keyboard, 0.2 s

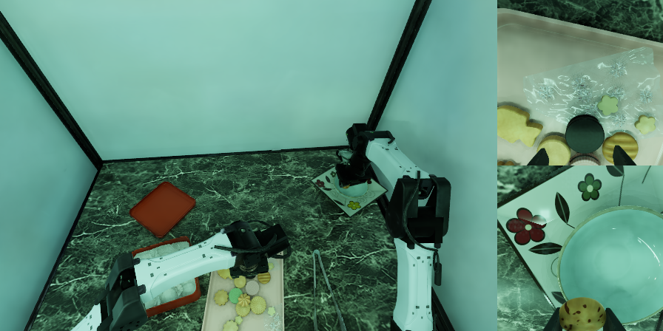R 319 730 559, -2 99 16, 99 0 13, 33. L -28 757 285, -3 97 23, 99 0 16, 54. Camera 813, -3 74 67, 100 3 0

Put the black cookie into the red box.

R> d6 f2 w9 x5 L> x1
